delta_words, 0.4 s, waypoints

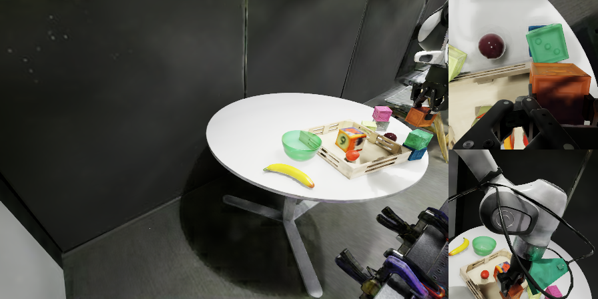R 685 353 702, -1 100 -1, 12 -1 -99, 48. Camera 542, -2 56 83, 100 4 0

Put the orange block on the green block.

R right 28 down 11 away 3 ccw 5 tipright 1 close 19
